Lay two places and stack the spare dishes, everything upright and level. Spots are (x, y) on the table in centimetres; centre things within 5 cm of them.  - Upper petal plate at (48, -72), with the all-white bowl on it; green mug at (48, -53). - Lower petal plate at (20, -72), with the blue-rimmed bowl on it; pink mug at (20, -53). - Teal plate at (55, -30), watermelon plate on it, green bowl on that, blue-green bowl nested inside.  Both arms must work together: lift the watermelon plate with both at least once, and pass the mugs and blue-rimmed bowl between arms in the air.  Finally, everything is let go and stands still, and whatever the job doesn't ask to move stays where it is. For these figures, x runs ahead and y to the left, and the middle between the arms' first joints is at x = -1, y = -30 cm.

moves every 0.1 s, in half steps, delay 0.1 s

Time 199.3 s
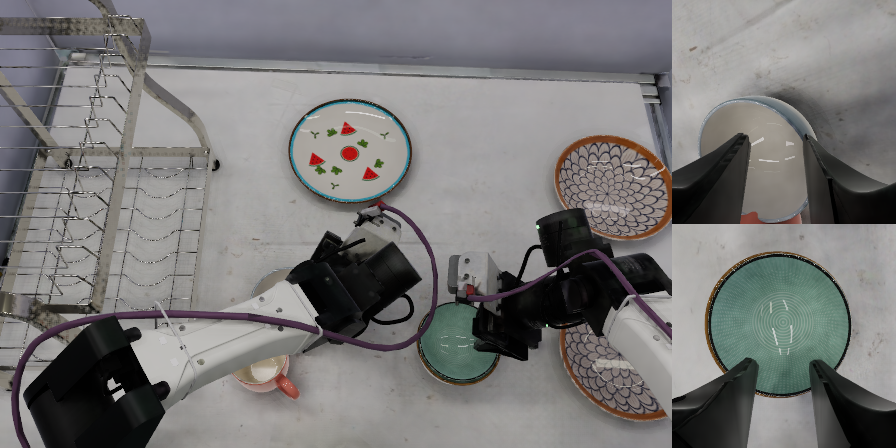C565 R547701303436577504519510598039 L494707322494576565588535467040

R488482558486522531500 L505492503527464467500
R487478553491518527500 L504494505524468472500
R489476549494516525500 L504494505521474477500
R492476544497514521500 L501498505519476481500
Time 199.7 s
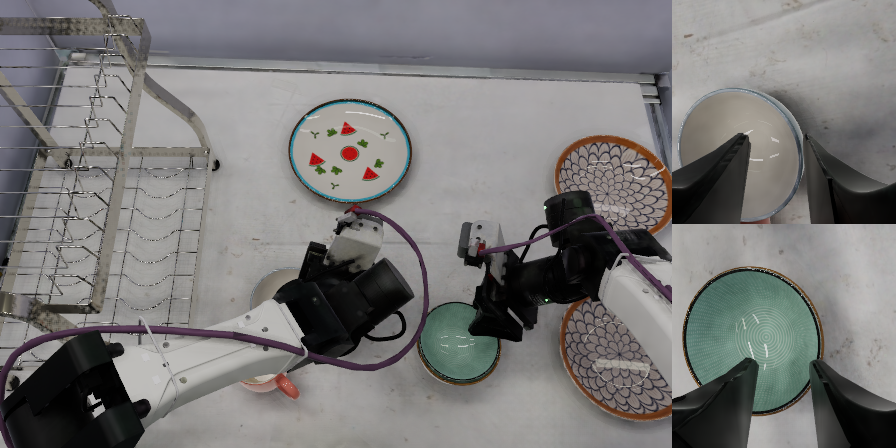C565 R547704309429570503528525593039 L495706321495570571596524483040

R494476541498512520500 L500496504517480484500
R493476538500510516500 L500496504515482486500
R494472534501508514500 L500496504512486491500
R495474535502508513500 L500496504512486491500
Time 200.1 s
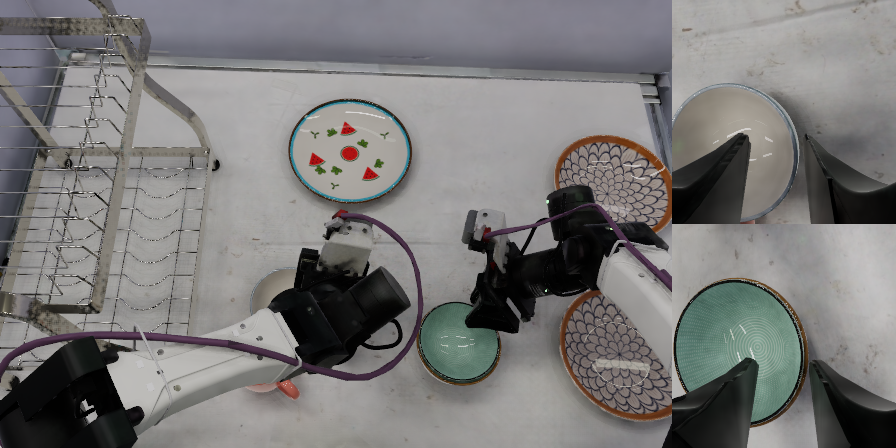C565 R547706312426567504532531590039 L495706320496567574598517490040

R495474535501508514500 L500498504512486491500
R496476533502508513500 L498500503511486493500
R497474528503506511500 L498500503510488495500
R496470526505504510500 L499498506508490498500
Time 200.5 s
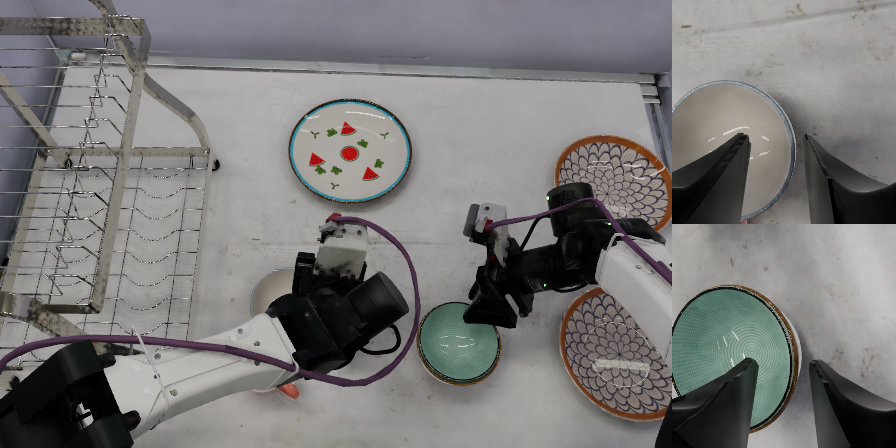C565 R547707314424565504534534588039 L495706320496565576599514494040

R497468524505504510500 L497498505507492500500
R498468522506504509500 L497498505507492500500
R498470522506502509500 L497500505506492501500
R499474518505502508500 L497500505506494501500
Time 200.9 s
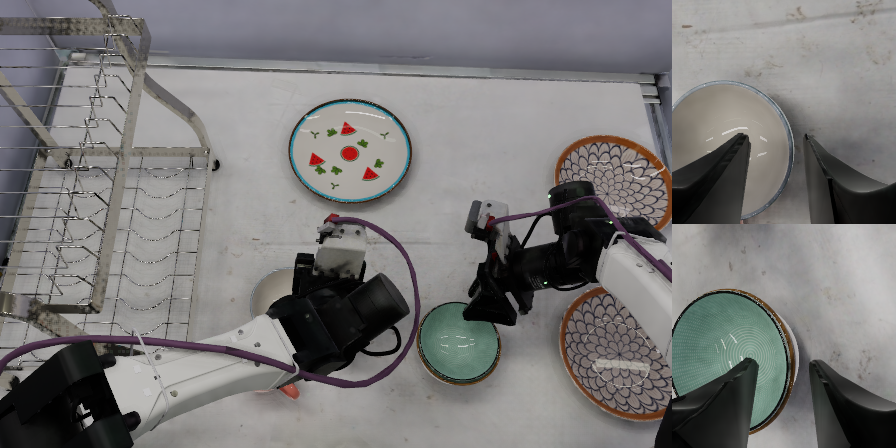C565 R546706315423564505534534587039 L495706320495564577599513496040

R498482508 L498502503
R498494499 L498504503
R499500495 L499506502
R500502496 L500506500
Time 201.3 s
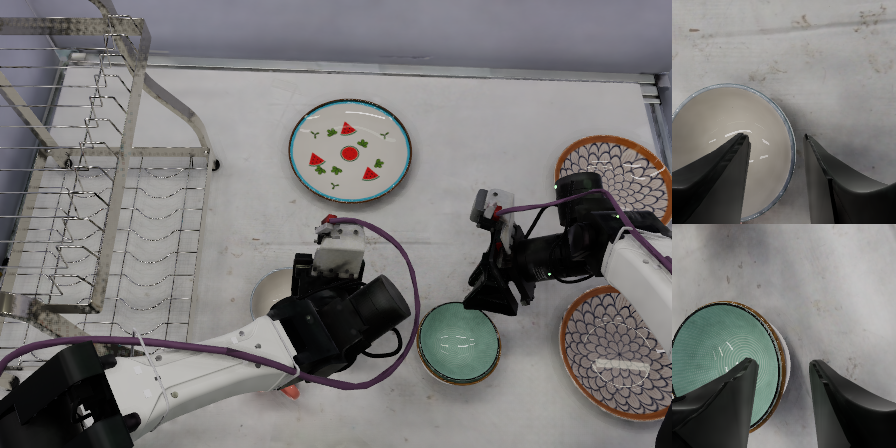C565 R546703318421561508534533588039 L494705321493562578599512499040

R500502496 L501508498
L501508498
L501508498
L500506500
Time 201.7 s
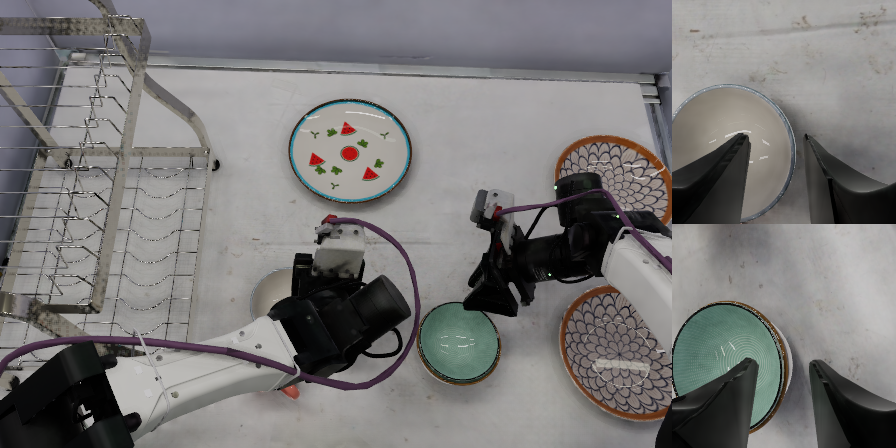C565 R546703317421561507534533588039 L494705321493562578599513499040

hold
hold
hold
R499508497501500498492 L504508498500500500492
R498514496501500498492 L509516496500500500492
